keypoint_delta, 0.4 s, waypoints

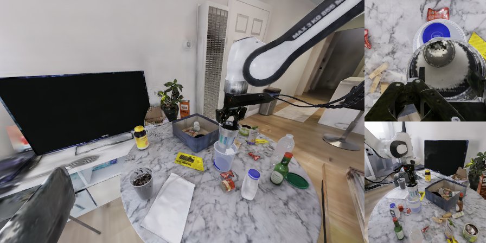R 214 278 485, 1 100 3, -97 2 -23, 61. Camera 529, -1 45 89, 100 3 0

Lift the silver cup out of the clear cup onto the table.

R498481496502500496494498493
